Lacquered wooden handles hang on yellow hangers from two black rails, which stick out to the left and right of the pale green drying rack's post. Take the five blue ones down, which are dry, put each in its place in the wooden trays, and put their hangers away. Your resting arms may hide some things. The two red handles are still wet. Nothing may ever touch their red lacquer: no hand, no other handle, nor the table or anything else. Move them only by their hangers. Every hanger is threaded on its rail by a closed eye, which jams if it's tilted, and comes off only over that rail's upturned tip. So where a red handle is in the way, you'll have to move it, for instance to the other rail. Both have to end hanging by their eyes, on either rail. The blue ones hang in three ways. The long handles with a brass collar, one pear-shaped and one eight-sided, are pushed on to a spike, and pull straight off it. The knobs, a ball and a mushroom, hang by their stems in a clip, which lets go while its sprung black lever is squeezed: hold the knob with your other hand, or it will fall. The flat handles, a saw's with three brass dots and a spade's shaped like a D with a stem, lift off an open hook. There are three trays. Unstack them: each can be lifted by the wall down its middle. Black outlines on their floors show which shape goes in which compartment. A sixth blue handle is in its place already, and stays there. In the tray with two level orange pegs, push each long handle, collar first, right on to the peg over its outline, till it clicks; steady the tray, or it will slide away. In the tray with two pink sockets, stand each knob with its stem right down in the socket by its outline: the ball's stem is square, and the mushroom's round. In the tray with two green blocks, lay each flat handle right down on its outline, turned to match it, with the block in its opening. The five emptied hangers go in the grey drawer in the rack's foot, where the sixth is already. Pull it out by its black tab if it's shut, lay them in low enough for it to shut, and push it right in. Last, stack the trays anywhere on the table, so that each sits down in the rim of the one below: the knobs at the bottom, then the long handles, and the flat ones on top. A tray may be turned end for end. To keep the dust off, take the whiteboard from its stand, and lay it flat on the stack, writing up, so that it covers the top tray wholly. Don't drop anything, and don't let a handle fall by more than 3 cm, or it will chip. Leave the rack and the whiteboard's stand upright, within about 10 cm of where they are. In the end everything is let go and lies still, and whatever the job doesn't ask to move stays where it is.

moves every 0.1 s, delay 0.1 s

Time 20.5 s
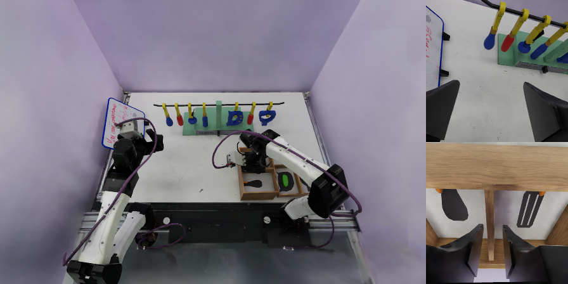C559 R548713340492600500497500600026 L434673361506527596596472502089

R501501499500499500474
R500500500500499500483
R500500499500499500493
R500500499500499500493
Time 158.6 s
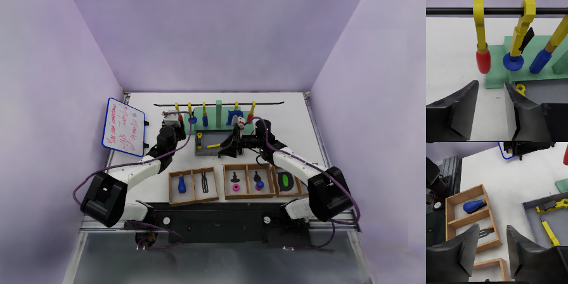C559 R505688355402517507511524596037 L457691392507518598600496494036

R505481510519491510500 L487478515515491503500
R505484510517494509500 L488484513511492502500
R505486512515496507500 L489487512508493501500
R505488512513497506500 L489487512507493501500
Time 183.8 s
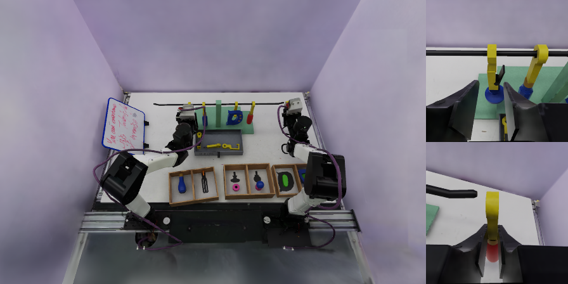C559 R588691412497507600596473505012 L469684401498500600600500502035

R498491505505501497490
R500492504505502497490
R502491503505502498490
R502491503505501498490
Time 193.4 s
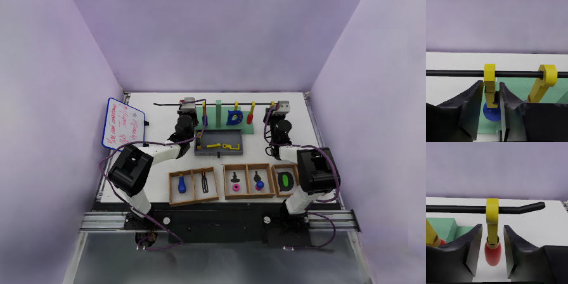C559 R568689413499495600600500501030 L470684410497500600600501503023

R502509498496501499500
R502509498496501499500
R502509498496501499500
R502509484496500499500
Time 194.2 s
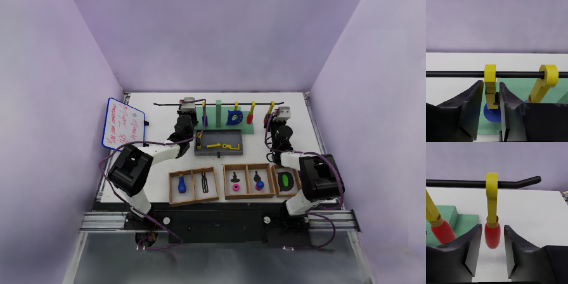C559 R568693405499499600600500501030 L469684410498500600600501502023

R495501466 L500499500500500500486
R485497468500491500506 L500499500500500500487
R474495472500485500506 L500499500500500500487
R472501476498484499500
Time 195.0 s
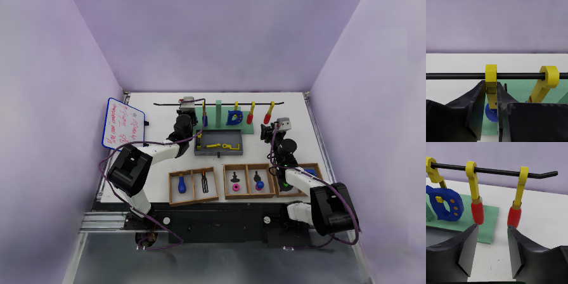C559 R558688387480496598598499520040 L469684411500501600600501500015

R461504472496477499505 L463500496
R466507474496479498500 L465500496
R464505472496478498506 L463500496
R462507470496477498505 L465499495
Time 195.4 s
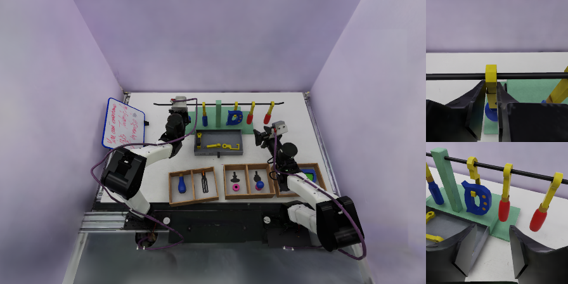C559 R549685379463496593593499537045 L460684411500502600600502500015

R465509473495479498500 L468499495502499500490
R464507471496478498505 L465499495
R463507469495478498505 L467499495
R467507472496480498500 L472499495
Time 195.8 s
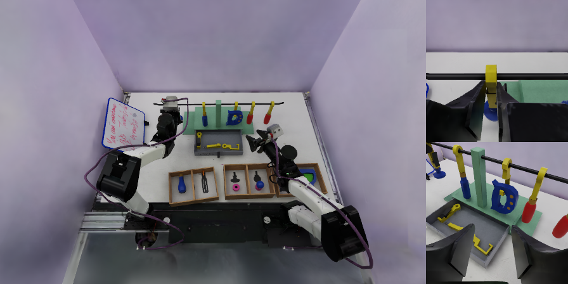C559 R540684372448496585585498552050 L452684411499502600600502501015

R465505470496479498505 L471499495502500502490
R465504470496478498505 L473499495502500503490
R468505473496480498500 L476499495502500503490
R466501471497479499506 L476499495502499505490
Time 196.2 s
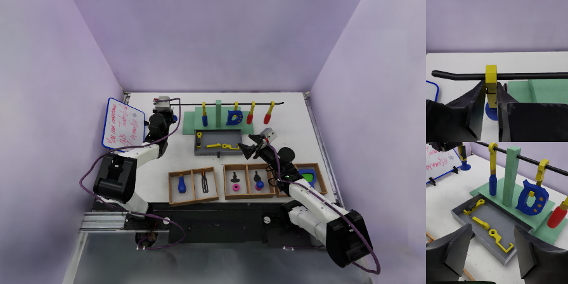C559 R529684363431499572572499569058 L442684411499502600600503501014

R465496470498478499505 L479499495502500507490
R469494473499480500500 L482499495502499507490
R468490473500480500500 L480498495502499508490
R468488473500480501500 L479497495502498509490
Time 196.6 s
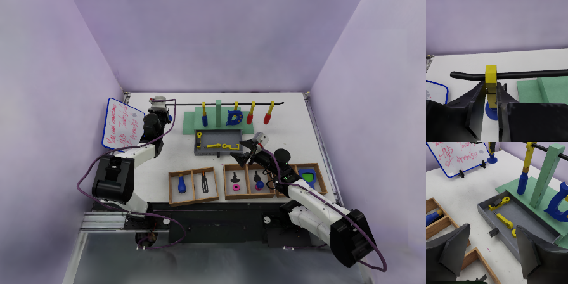C559 R521686355420502559559500580063 L438684411501502600600508499014

R475489479500484500500 L477496495502498509490
R484491488500489500500 L475494495502497508490
R493495496500495500500 L475493495502497507490
R496496500500497500500 L476491495502497506490
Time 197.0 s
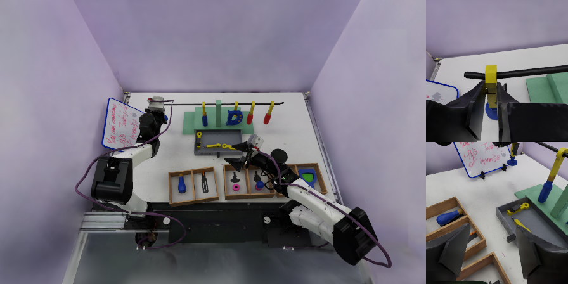C559 R514684348411502546546500589063 L434684411501503600599515498014

R496496500 L477490495502498505490
R497496501 L477489495502498505490
R497496501 L482491495502499504490
R498496500 L487492496501500503490
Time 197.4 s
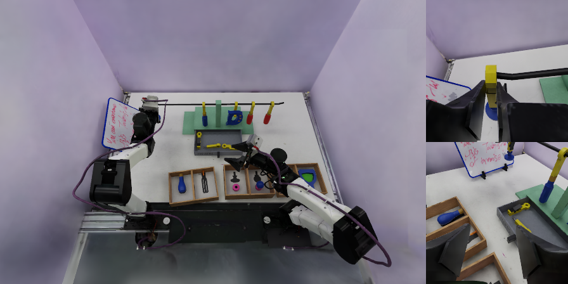C559 R514684348411502545545501589063 L426682411498502600598520501014

R499498500 L492491496
L494489497502501501490
L494486497504501501490
L493483498505501501490
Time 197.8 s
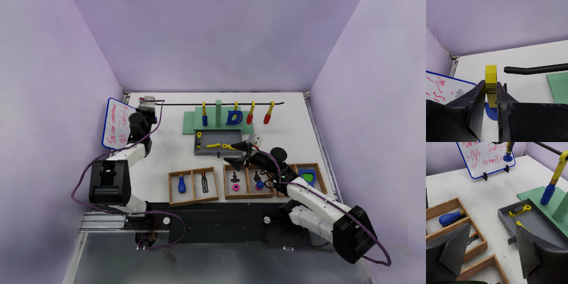C559 R513683348410501544544500590063 L422683410497504600597522502014

L493482498505501501490
L496483498505501501490
L499483498505501500490
L502483499505501500490
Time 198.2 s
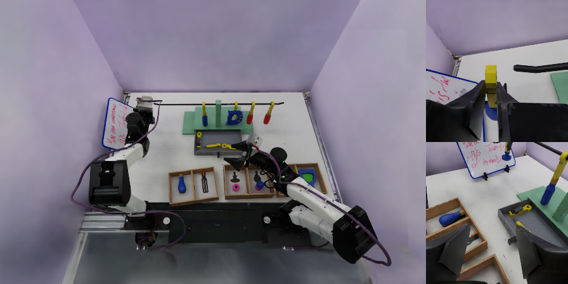C559 R513683348410501544544500590063 L419683410497505600597523502014

L501483499505501500490
L501483499505501500490
L501483499505501500490
L501484499505500500490
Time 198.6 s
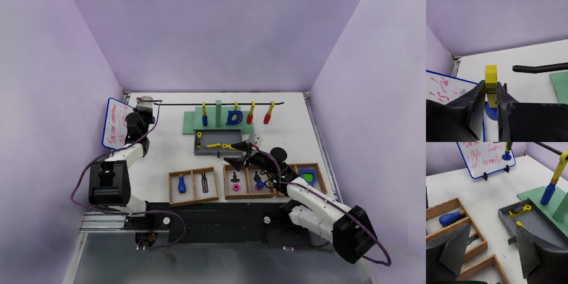C559 R513683348410501544544500590063 L420682410498504600597523501014

L500488500504500500490
L500494500
L500498501
hold
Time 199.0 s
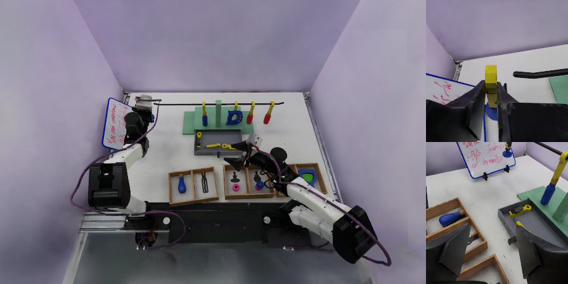C559 R513683348410502544544500590063 L420679409498501600597523501014

hold
hold
L500502500
L500503500
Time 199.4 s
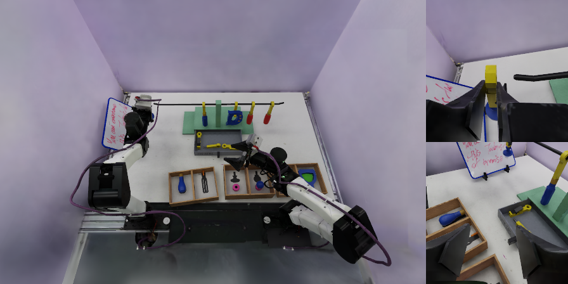C559 R513683348410502544544500590063 L420678409498500600597523502014

L500504500
L500504500
R501505504 L499504485496500497490
R502510507 L498503470493499493490
R502509507 L498504469492499493490
R502503503 L507508464490501487490
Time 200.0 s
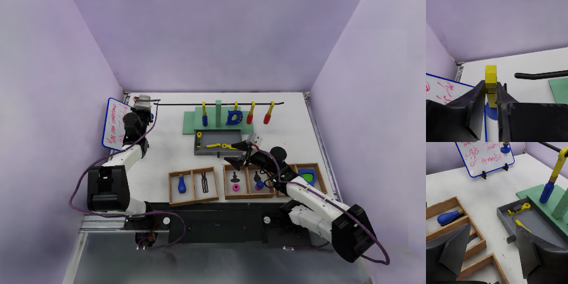C559 R513684349411503545545501589063 L419675406498499600598522502014

L515519465486503481490
R500496497503499502500 L525534468482505475490
R501498497503499501500 L533536471482507472490
R501498497 L538534475483508471490
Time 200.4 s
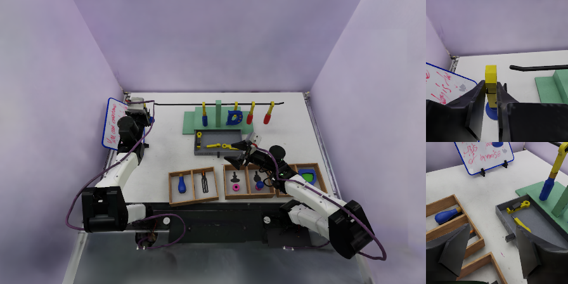C559 R513686351411504545545502589063 L421671397499502600600508501015

R501499497 L542535477483508470490
R501501498 L542533476484508470490
R501504499 L542530476484508469490
R500504500 L541528476485508469490
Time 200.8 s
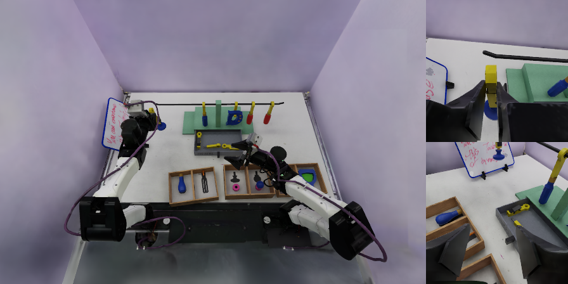C559 R514685350410501544544500590063 L431674392507509599598482494015

R500503500 L540527476485508469490
L541527476485507470490
L541526476485507470490
L541524476486507470490
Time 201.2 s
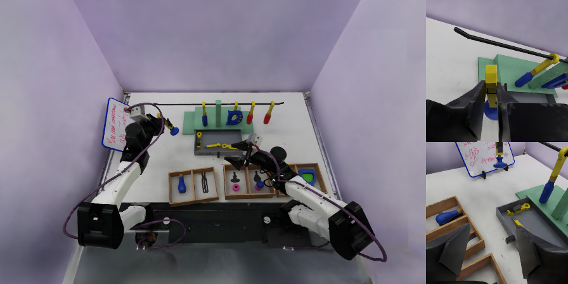C559 R514685350410502544544500590063 L442676387517512598589456490015

L539523476486507470490
L538522476487507470490
L538517477488507470490
L538513478490507470490
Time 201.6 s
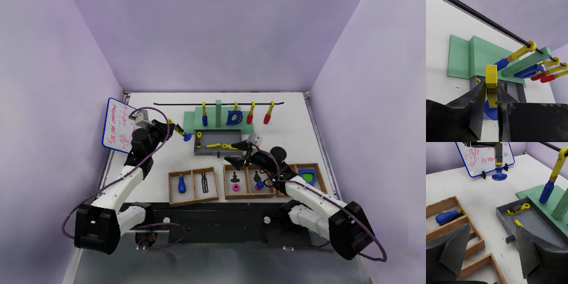C559 R514685350410502544544500590063 L452681382527515595574433490015

L538509478491506470490
L538508479491506470490
L537508479491506469490
L535506480491505469490
